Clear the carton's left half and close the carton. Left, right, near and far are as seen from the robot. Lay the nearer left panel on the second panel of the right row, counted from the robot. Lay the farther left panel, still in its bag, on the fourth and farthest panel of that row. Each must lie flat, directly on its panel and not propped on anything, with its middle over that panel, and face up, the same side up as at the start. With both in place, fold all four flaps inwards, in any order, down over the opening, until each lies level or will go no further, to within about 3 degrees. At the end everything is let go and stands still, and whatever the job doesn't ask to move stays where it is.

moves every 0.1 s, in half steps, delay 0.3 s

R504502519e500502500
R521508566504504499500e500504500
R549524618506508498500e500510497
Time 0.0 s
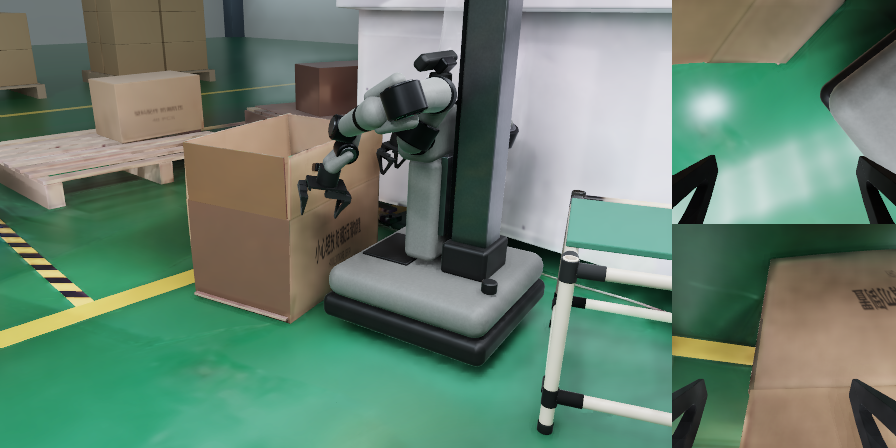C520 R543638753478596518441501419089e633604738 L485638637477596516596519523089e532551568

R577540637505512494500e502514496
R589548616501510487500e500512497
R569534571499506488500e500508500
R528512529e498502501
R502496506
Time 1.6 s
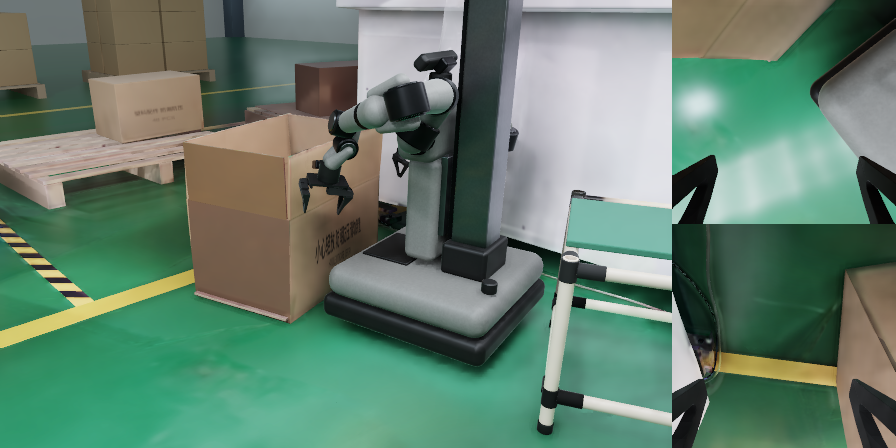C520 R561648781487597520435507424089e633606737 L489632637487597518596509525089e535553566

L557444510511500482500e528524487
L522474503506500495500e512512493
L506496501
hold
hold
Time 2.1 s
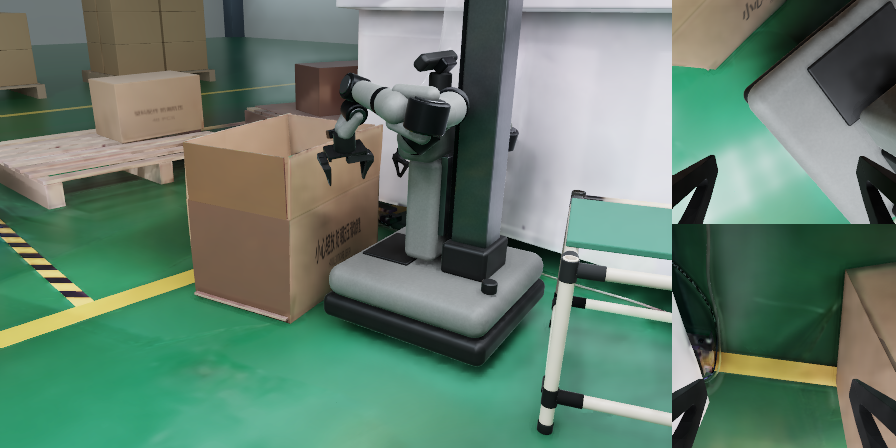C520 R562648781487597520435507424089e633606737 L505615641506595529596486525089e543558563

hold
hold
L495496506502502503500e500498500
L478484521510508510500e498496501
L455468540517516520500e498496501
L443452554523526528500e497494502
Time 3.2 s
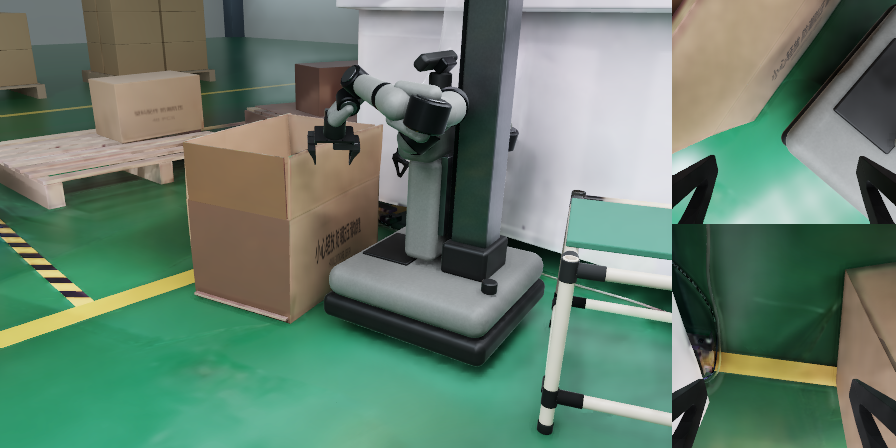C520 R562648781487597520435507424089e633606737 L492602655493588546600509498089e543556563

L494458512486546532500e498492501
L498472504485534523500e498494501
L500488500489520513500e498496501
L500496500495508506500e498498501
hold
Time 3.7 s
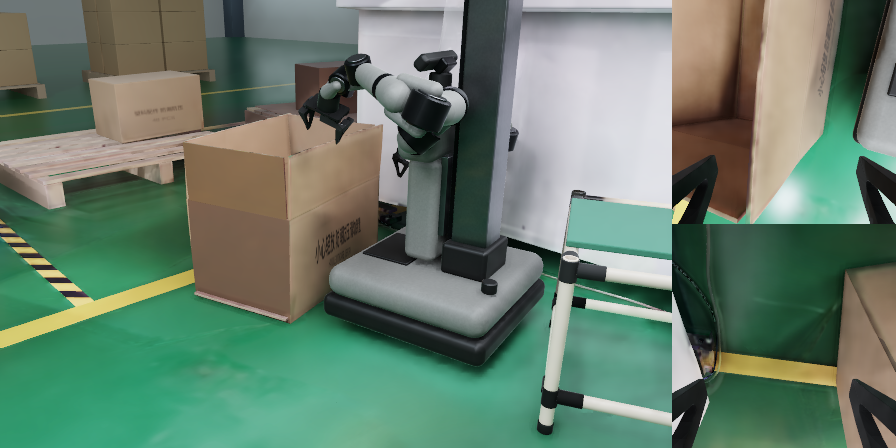C520 R562648781487597520435507424089e633606737 L488587661486587546582537456089e543555563

hold
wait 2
L496510505e491492504
L485536521496498498500e470472517
L478570538494496495500e439452532
L483598547490498493500e415444547
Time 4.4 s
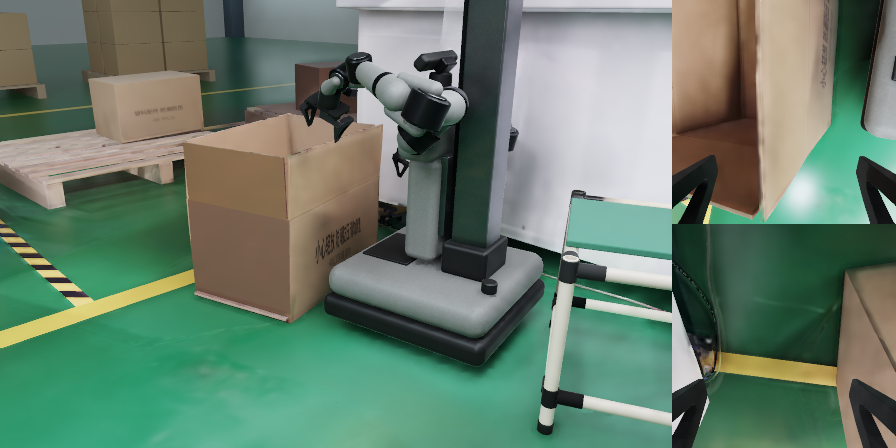C520 R562648781487597520435507424089e633606737 L488587661485588545579538452089e540552565

L493608548489500491500e409454554
L501598539490502493500e417468553
L505566524494502495500e444482536
L504530509e475494516
L500512500
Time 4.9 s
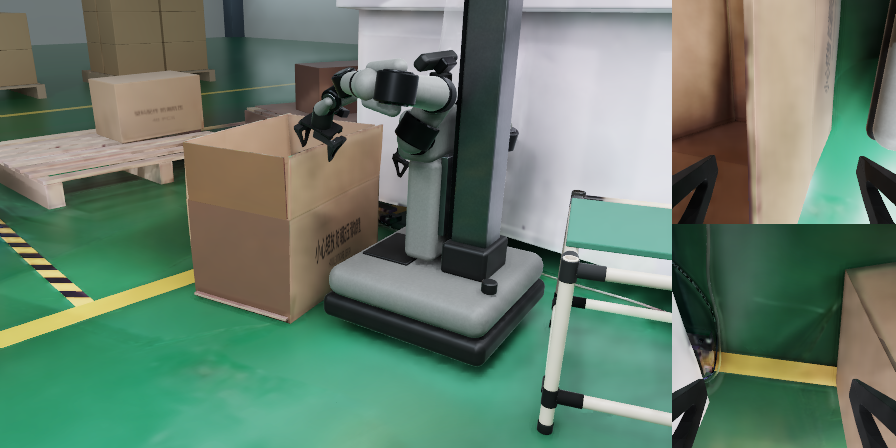C520 R562648781487597520435507424089e633606737 L484607672487591539581532451089e526544572

L499504498
L499504498
L499504498
L499504498
L500504497
L502504499
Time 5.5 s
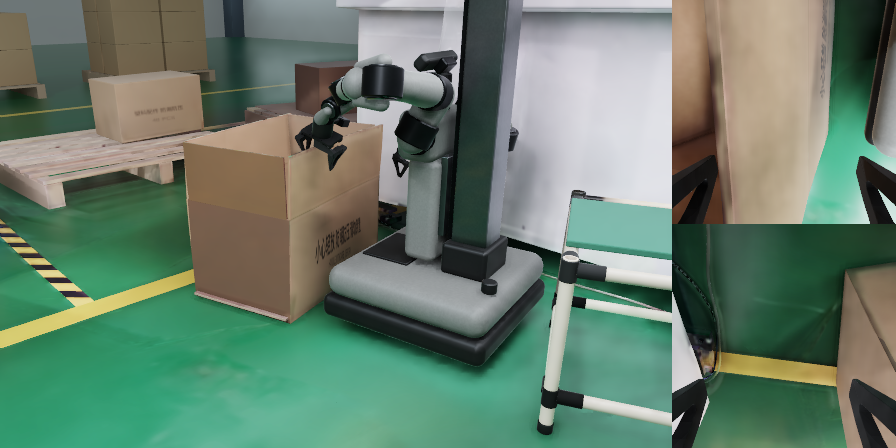C520 R562648781487597520435507424089e633606737 L484610673488592538580532450089e521543575

hold
hold
hold
L501500492e508504494
L510500470500498493500e532514476
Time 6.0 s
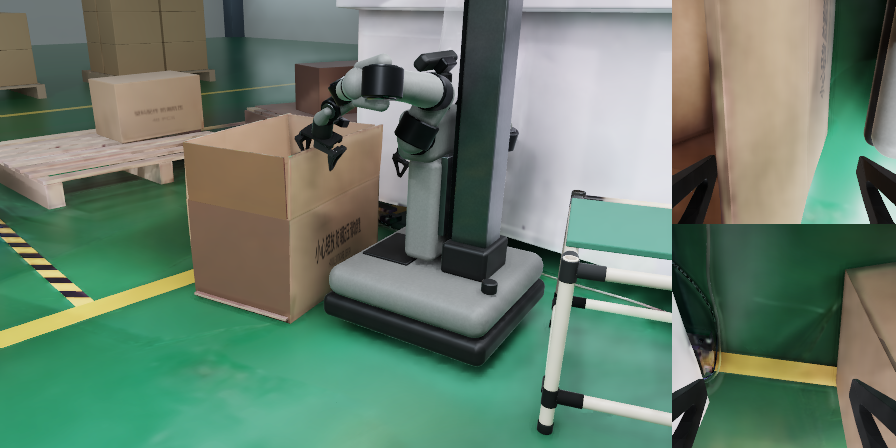C520 R562648781487597520435507424089e633606737 L484611673488592538581531450089e523544574

L520500443500496483500e565530457
L534496431503498478500e591550446
L541490428506500478500e605568443
L545488433509502479500e605580451
L553494447509506479500e596582465
L552502462509508481500e575572480
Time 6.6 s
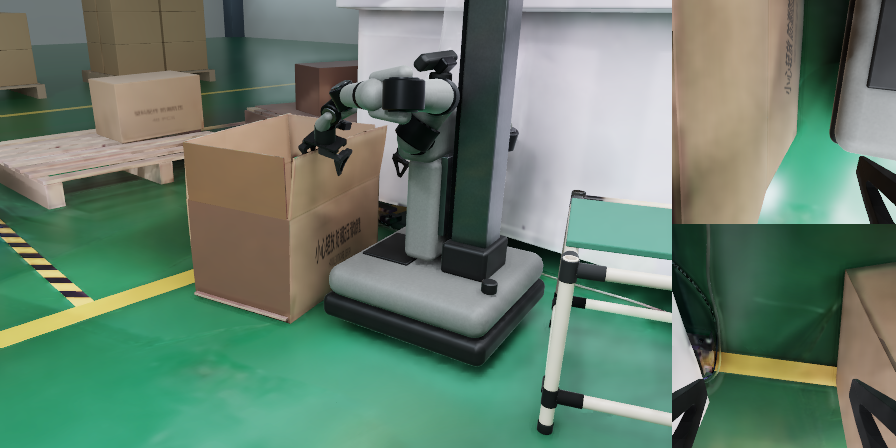C520 R562648781487597520435507424089e633606737 L491612659503593538586517452089e535551567

L532498479509506491500e549550489
L511494492e524524495
L506498498
L504498499
hold
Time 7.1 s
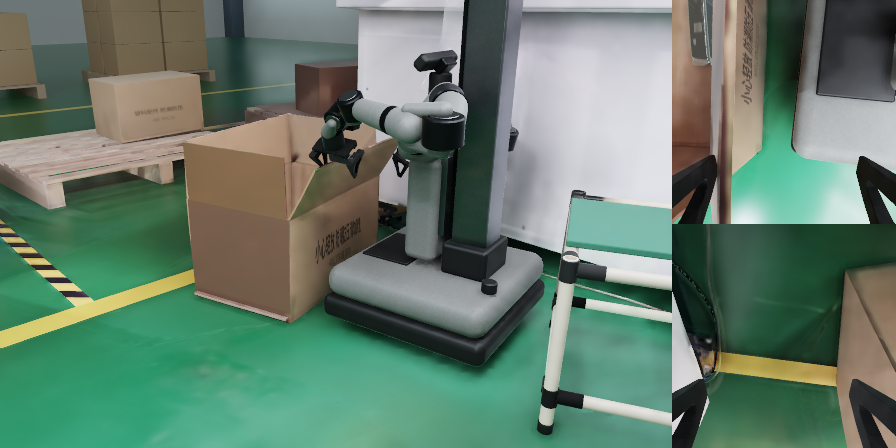C520 R562648781487597520435507424089e633606737 L500612651516588544586509451089e552565561

hold
hold
hold
L515534477496502478500e501498502
L554594431492500439500e514496505
L566608414491494427500e520496507
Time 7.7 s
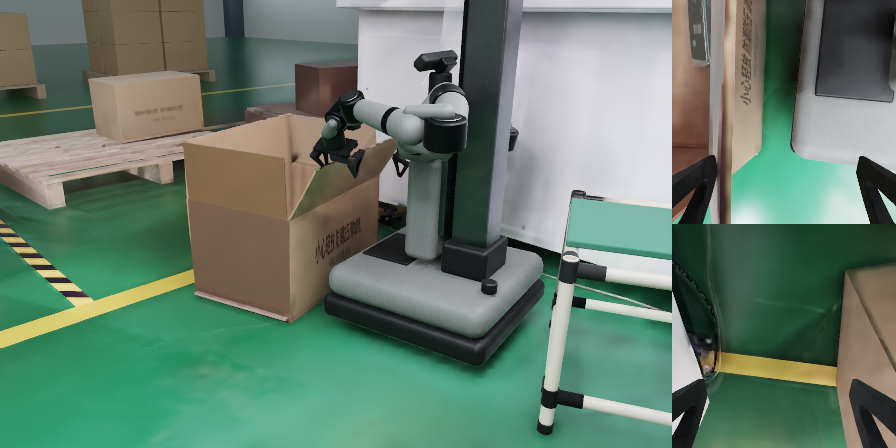C520 R562648781487597520435507424089e633606737 L501612651516589543586509450089e553566561

L539560449495494459500e514496505
L509512489499498491500
L497498500
L494498499
L494498499
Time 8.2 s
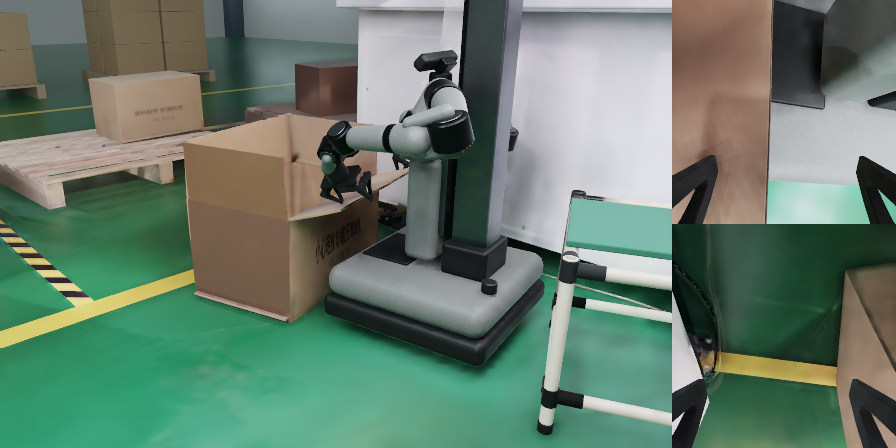C520 R562648781487597520435507424089e633606737 L511628639548578540583475450089e555566562

L494496499
L494498499
hold
hold
hold
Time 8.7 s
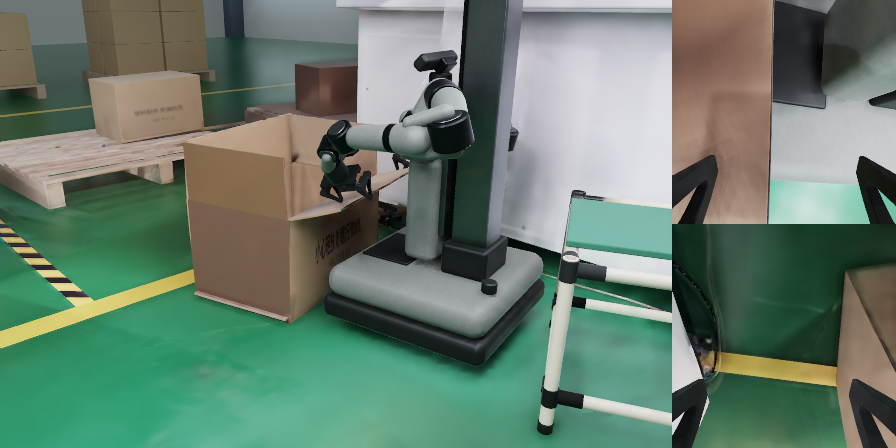C520 R562648781487597520435507424089e633606737 L511627639547579540583476450089e555565562

hold
L498500501e497498500
L494498505e486492501
L484496509501502502500e471484501
L475494516500504503500e455474503
L468492521e440466506
L464490529498506504500e431458514
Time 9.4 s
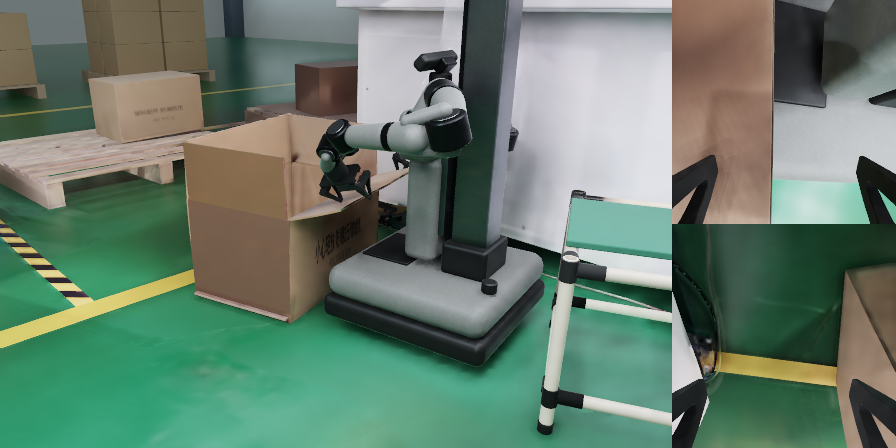C520 R562648781487597520435507424089e633606737 L510627640547579540583476450089e551563562

L457488536499506506500e425450523
L454484546499506508500e423444534
L452482553497504510500e423440544
L451484558496502508500e427438556
L456488562493500508500e433434571
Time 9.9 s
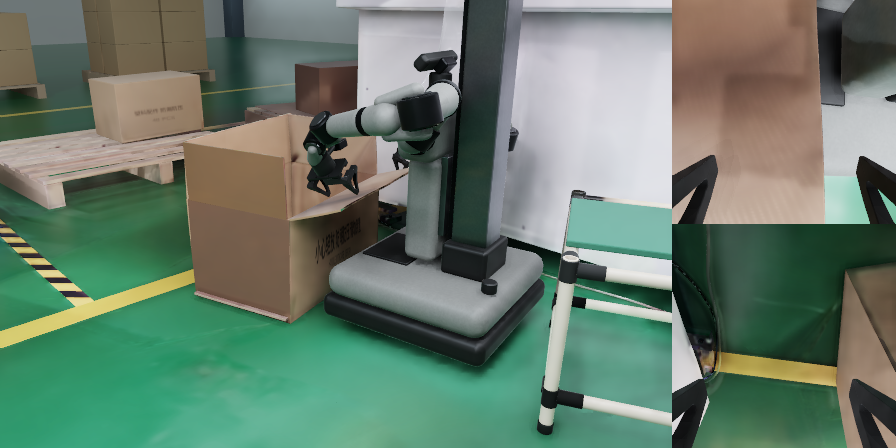C520 R562648781487597520435507424089e633606737 L499624648545581537582479447089e536553567

L446476572493502518500e446428582
L446462589498504524500e452432587
L460474584497502520500e463440589
L464476583496500518500e473446589
L470480581497500517500e482454587
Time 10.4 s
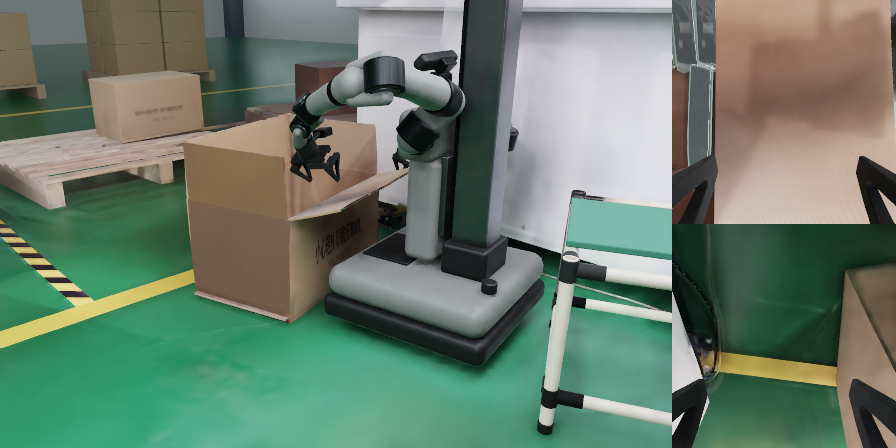C520 R562648781487597520435507424089e633606737 L487619665536587534584486447089e521538583

L477484577499500516500e490462581
L484484569499500516500e497468571
L488488555499500513500e501476559
L491492541500500510500e503484545
L493496525500500507500e503490528
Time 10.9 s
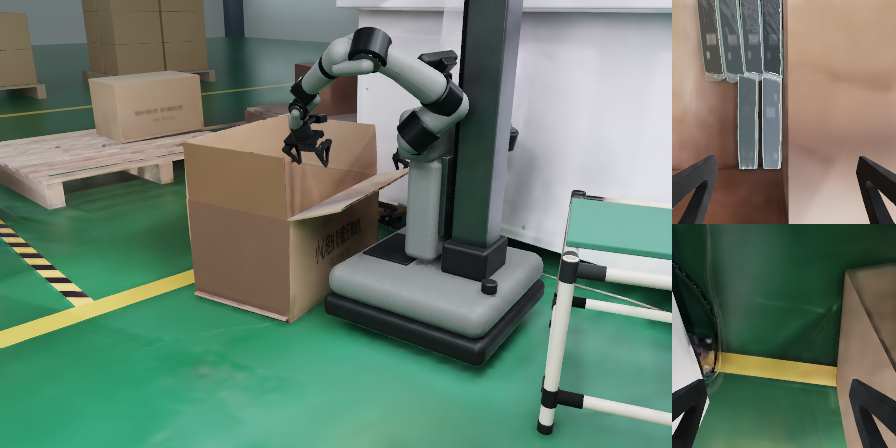C520 R562648781487597520435507424089e633606737 L480613685524591533585497448089e516527602

L494498509e503496510
L496500501
L494498499
L496500498
L496500498
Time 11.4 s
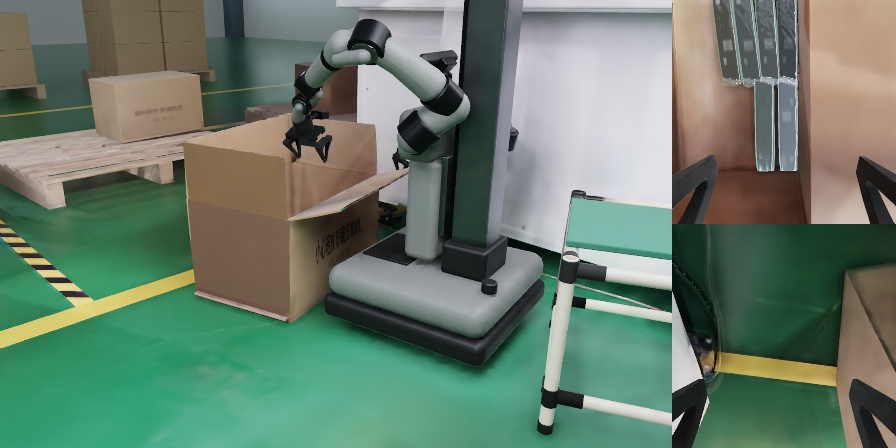C520 R562648781487597520435507424089e633606737 L480612691520592533585501447089e516524610

L496500498
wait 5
L494506499499498498500e495502504
L476524498496496501500e480506517
L454554494490494500500e460512537
L439590490483492500500e440524556
L428618486478492501500e426538569
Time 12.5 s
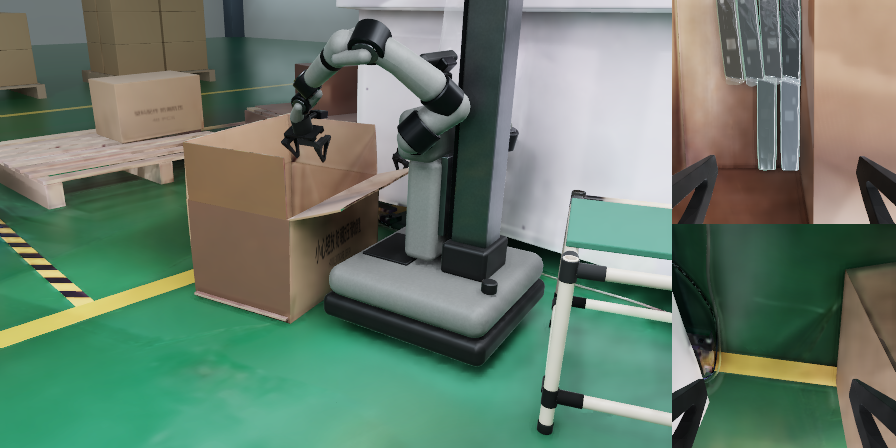C520 R562648781487597520435507424089e633606737 L477613691518592534586502449089e513526612

L428640483477494502500e419556579
L435660478475496503500e417574583
L449674481474500502500e421590585
L468682486477504502500e428606585
L485684489480506503500e442616580
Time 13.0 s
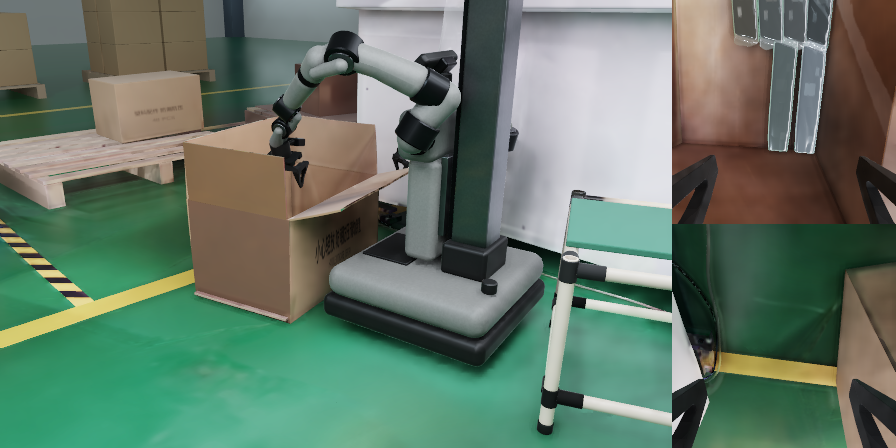C520 R562648781487597520435507424089e633606737 L457640688513597521590498456089e499536627

L505678494481510501500e455620570
L520662503486512501500e470618561
L531642509490512500500e483608552
L535618507492510499500e493592542
L533588508494508499500e498570528
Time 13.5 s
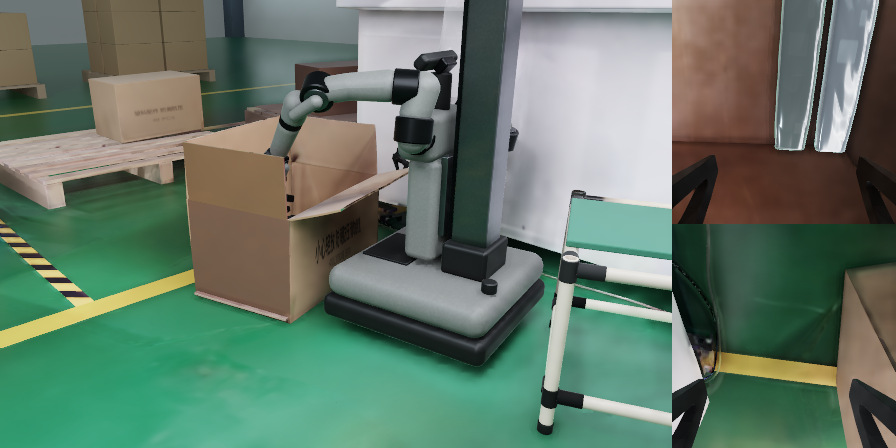C520 R562648781487597520435507424089e633606737 L451681687509599506588495453089e485560644

L524554505497506500500e502542516
L511524502e500518507
L500506500
hold
hold
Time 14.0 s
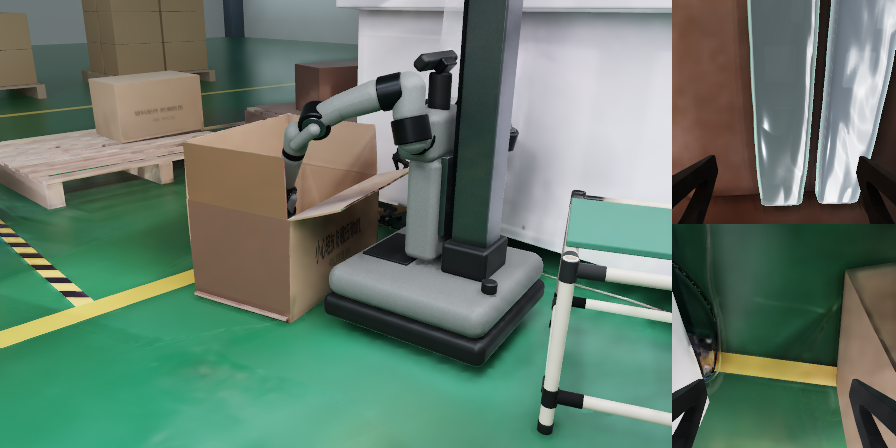C520 R562648781487597520435507424089e633606737 L457700689510599502586492449089e484577651

hold
L500524497498502501479
L500546497500502500479
L508564494499502498490
L515568494
L512556499e496556488
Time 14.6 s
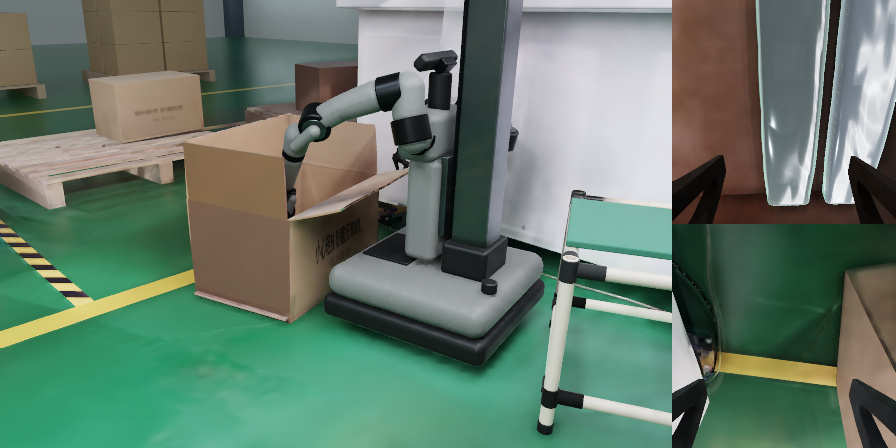C520 R562648781487597520435507424089e633606737 L455703688508600501586494449066e484580652

L511548502e495550484
L506534495
L502526486
L504518495
L505516504
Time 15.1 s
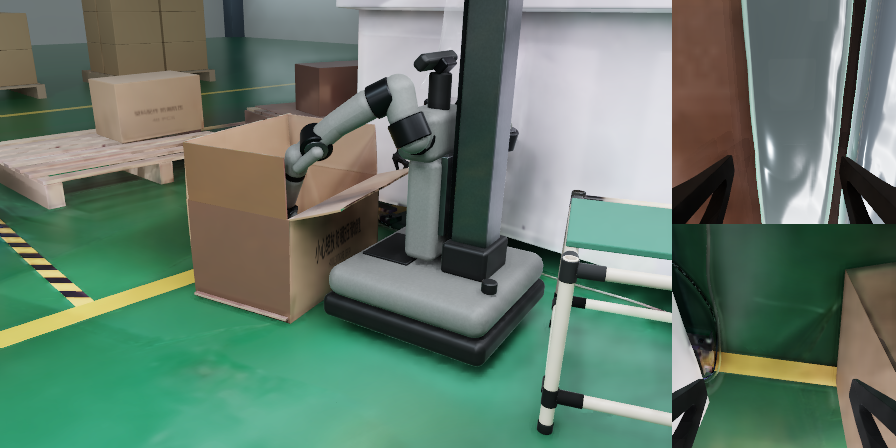C520 R562648781487597520435507424089e633606737 L456716688508600502585494447068e484592651

L510514507
L512512506e496514491
L509506506502500496474e495508489
L506504495499498496474
L506504488498498497486
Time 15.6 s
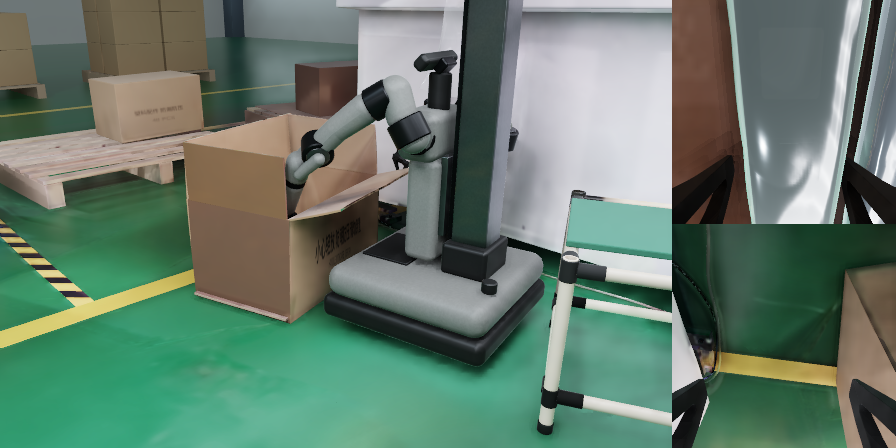C520 R562648781487597520435507424089e633606737 L455719688507600502585495447068e485596651

L509504491498498497493
L507504492498498497493
L507504492498498497493
L505494494
L504484495
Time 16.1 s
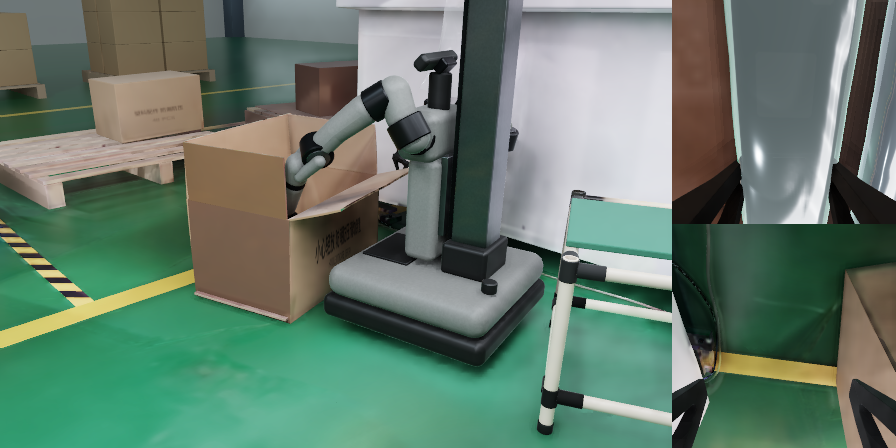C520 R562648781487597520435507424089e633606737 L456719689507600502585495447049e484596650

L497460500
L490442507
L478428521
L476430525
L486456518
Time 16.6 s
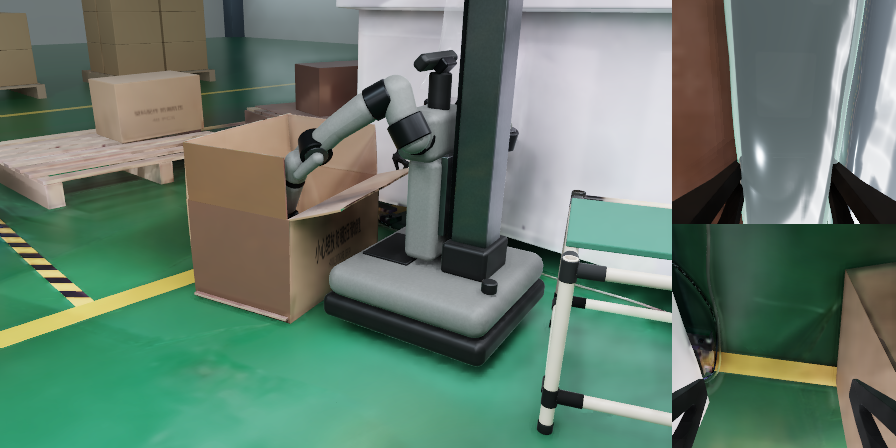C520 R562648781487597520435507424089e633606737 L458715688511599501585491448049e483592649

L493482510e496490491
L497494502e496500491
L501498504
L500496507501500502504
L499496508
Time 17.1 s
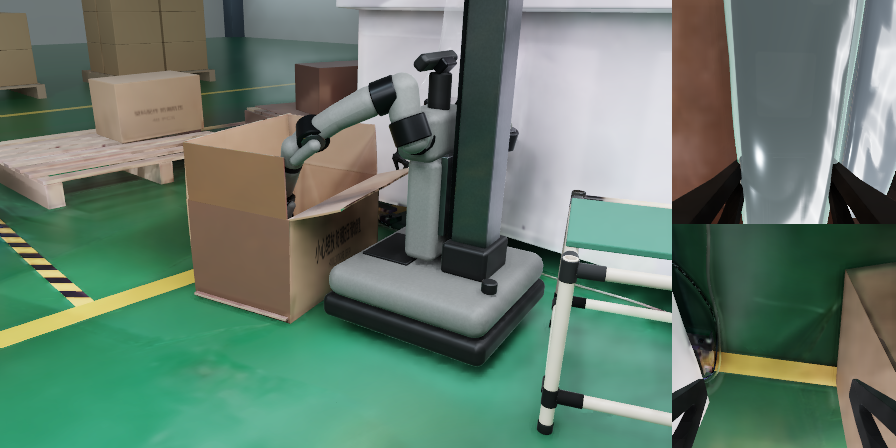C520 R562648781487597520435507424089e633606737 L455706690509600501585493448049e482585648

L498498507501500502490
L498498504
L499498506503500500504
L499498506
hold
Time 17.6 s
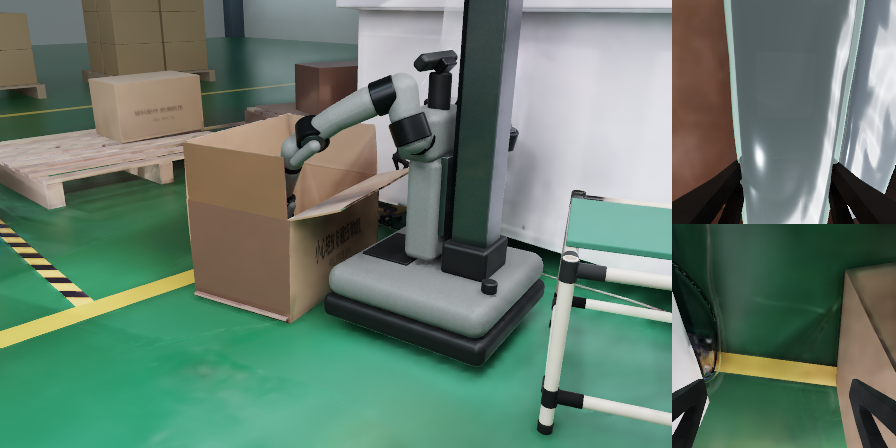C520 R562648781487597520435507424089e633606737 L455706690509600501585492448049e481585647

hold
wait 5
L503498528498508504500e506504518
L511490586492520513490e522514553
L527478642491528519504e537518584
L544476639497524512500e538514576
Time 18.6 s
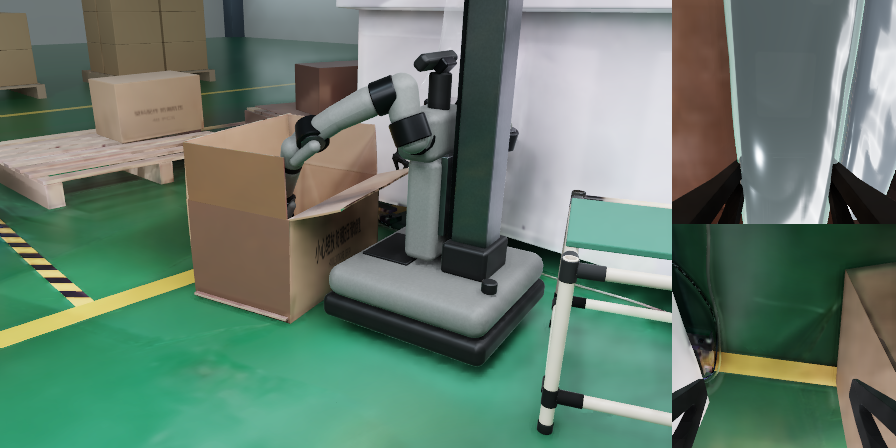C520 R562648781487597520435507424089e633606737 L454705691507600501585494447049e483585650

L534490570498512504500e521506539
L502502503
L485506476494498502500
L491502484
L499502491
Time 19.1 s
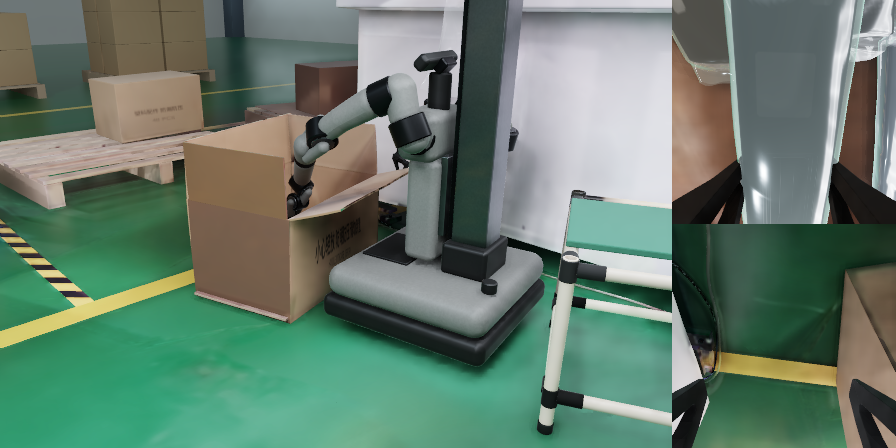C520 R562648781487597520435507424089e633606737 L460701715498600498576501435049e488587661

L500502493
L501502494
hold
hold
hold
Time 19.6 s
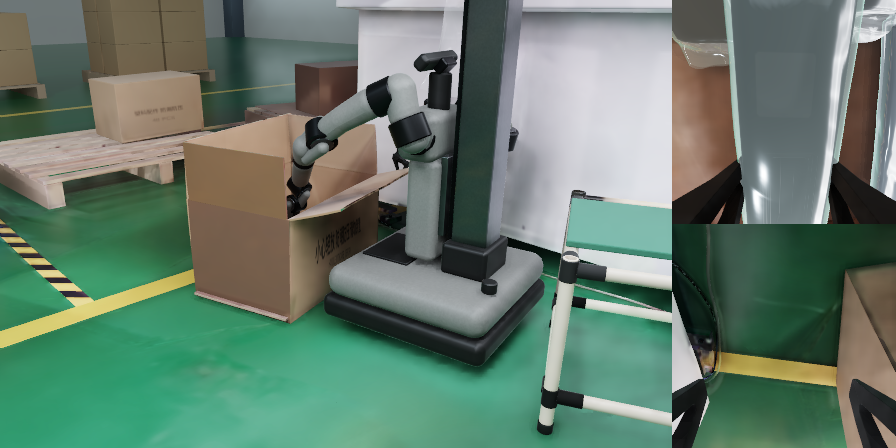C520 R562648781487597520435507424089e633606737 L459702712498600497576500435049e487588660

L500500500500500500490
L500500507503500500490e501502502
L505498531506500501504e503508508
L509492563511500502500e508518514
L516488593517498500500e511524522
L521488603520498497500e516530525
L516488600519494499500e518534529
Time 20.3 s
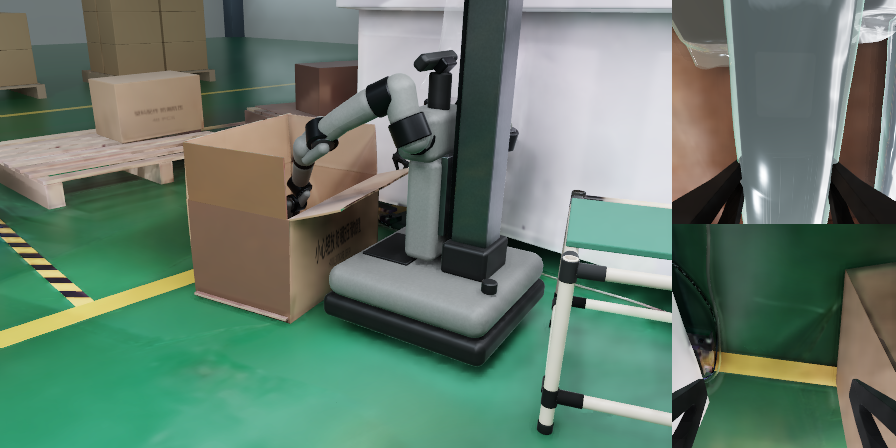C520 R562648781487597520435507424089e633606737 L458701717495600499576503435049e488589662

L509490590518488497500e520536527
L507498574515484497500e521536529
L507508554511480495500e522534526
L509518533507478492500e521534522
L510526517505478489500e519530519
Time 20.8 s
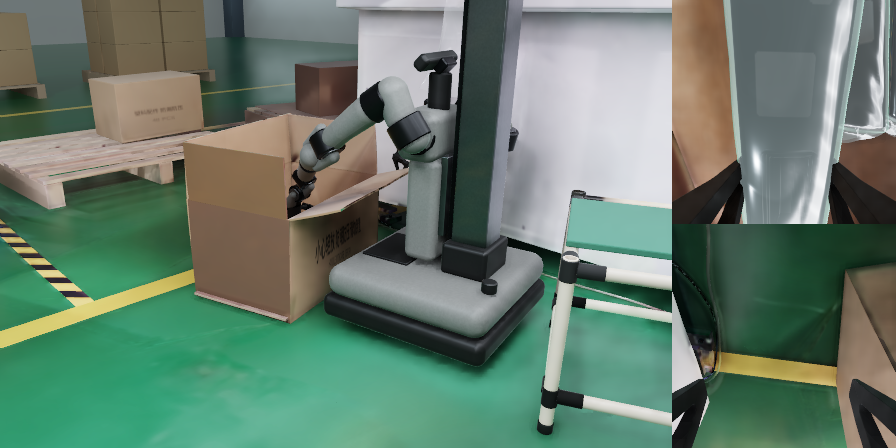C520 R562648781487597520435507424089e633606737 L459697741495599515581513442049e492596668

L515532504502480489500e517526517
L518534494499482491500e515522514
L518528494499488491500e511516509
L512516499500492493500e506510505
L507506500e502504503
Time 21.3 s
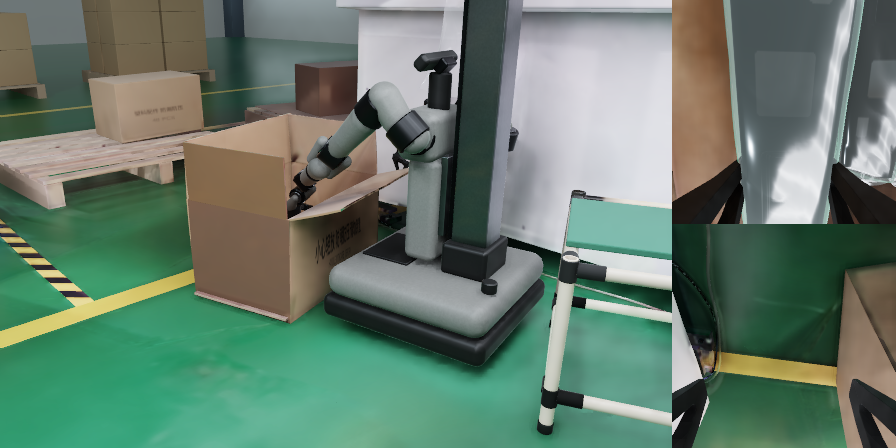C520 R562648781487597520435507424089e633606737 L460703745498599517590509458049e496603673

L502500503
L501498504
L501498504
L501498504
hold
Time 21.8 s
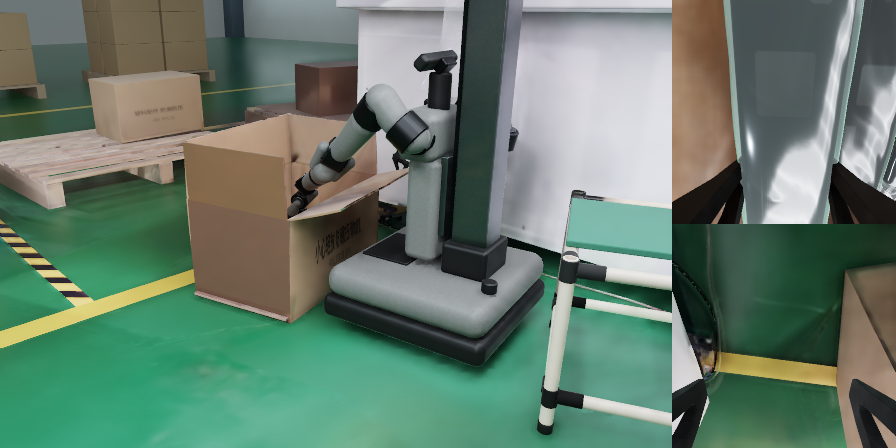C520 R562648781487597520435507424089e633606737 L462705744500599516592506461049e498605674

hold
hold
hold
L500512500
L500524500
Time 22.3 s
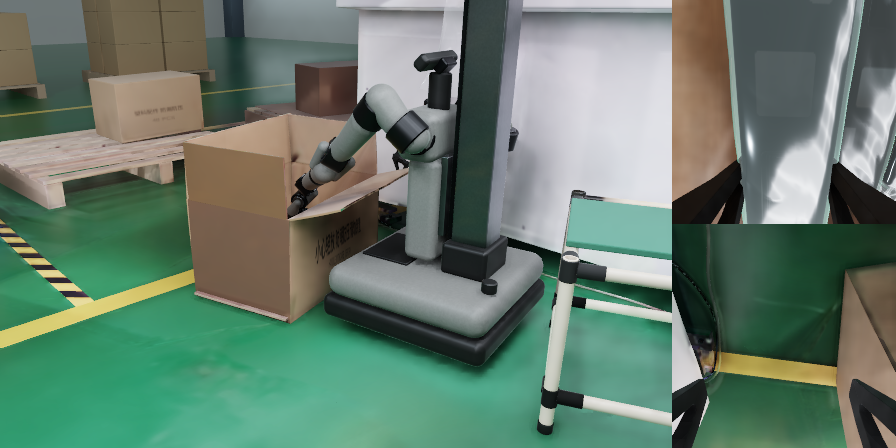C520 R562648781487597520435507424089e633606737 L463705744501599516592506462049e498606674

L506530498
L513534498
L511518505
L510510507
L506502508502502499532
L503498508503502500532
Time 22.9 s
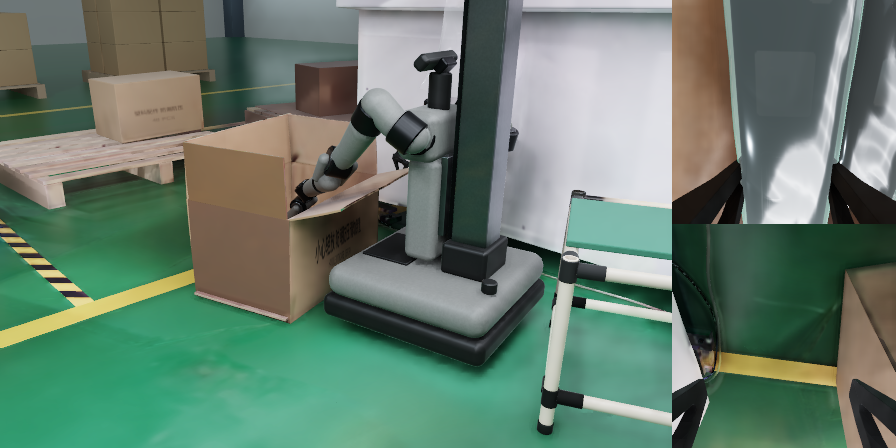C520 R562648781487597520435507424089e633606737 L461711743500599515593506463049e499611673

L504498505500502500522
hold
hold
hold
hold
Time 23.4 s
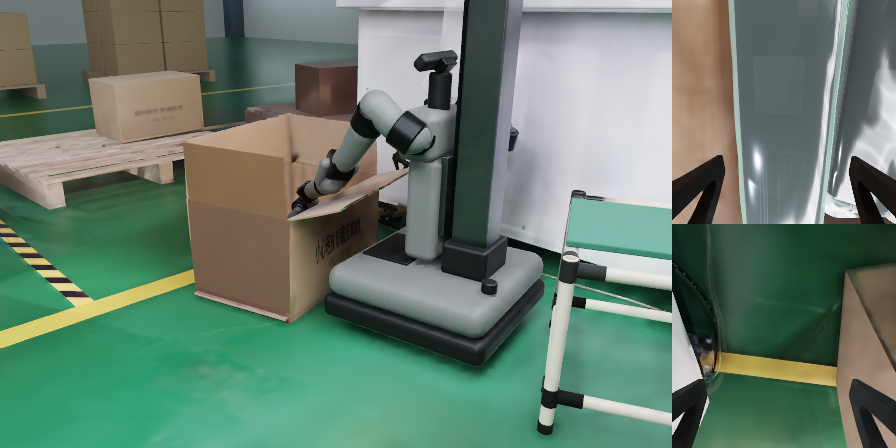C520 R562648781487597520435507424089e633606737 L462711744499599516592507462080e500612673

L500488500
L500476500
L488458494
L479446491502498506500
L473444487500498507500
L471444487499498506500
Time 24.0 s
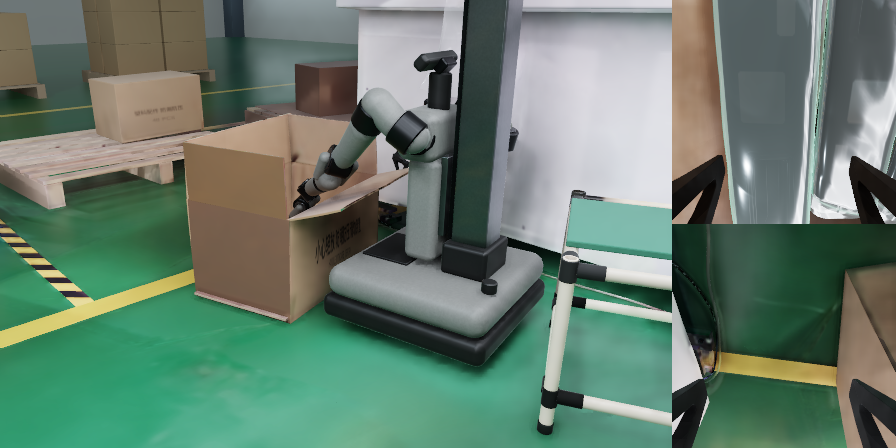C520 R562648781487597520435507424089e633606737 L466708745503599516592503460080e499608674

L479464491
L485486496
L489500495
L494502495
L495502496
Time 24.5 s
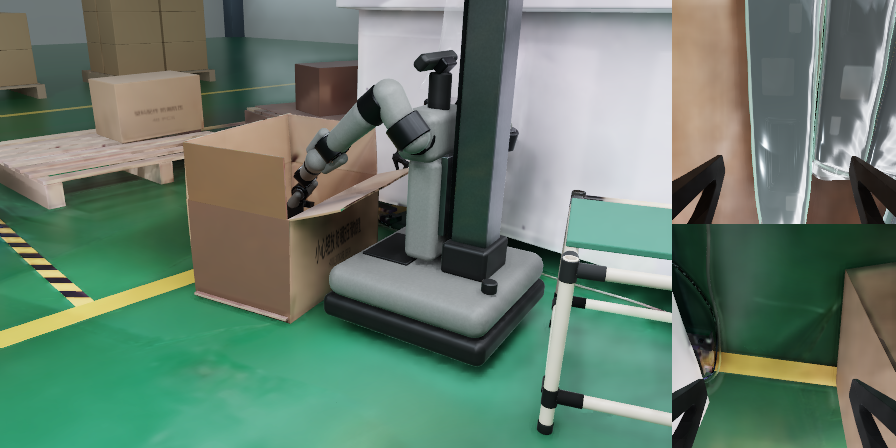C520 R562648781487597520435507424089e633606737 L463698744501599517592505460080e495598672

L495502496
L495502496
L496502498
hold
hold
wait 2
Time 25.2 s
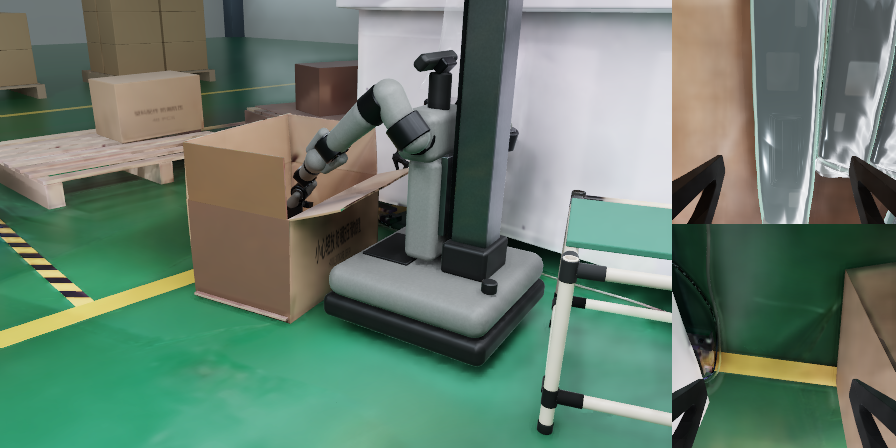C520 R562648781487597520435507424089e633606737 L462698743501599516592506461080e495598672

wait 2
L502498499e496498495
L503498490500506500500e492494489
L505498476496512498500e483488480
L498498457494516495500e477480472
L502502434490518490500e471472464
L506512404483518487500e469468458
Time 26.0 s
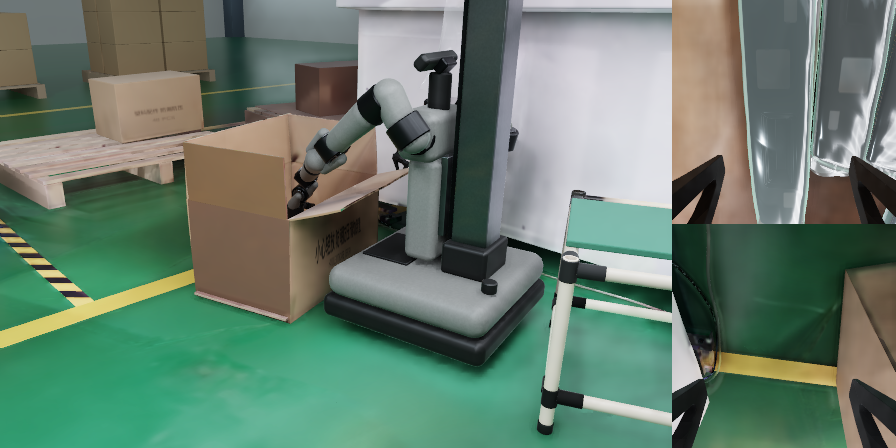C520 R562648781487597520435507424089e633606737 L464699741501599515590505457080e493597669

L507516374479514485500e467464452
L506516352477508482500e469460448
L505512340474502482500e472458448
L503506342474496482500e477460452
L506500359479494481500e482464459
